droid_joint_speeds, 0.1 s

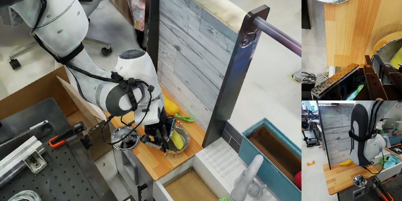R joints 41 61 -28 -114 15 168 90, 553 20 41, 8 -35 -93, 98 18 1, 8. Camera 260 -361 884, 33 52 -78, 84 -54 0

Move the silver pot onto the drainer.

[-0.05, -0.01, 0.02, -0.04, 0.03, 0.08, -0.05, 1.00]
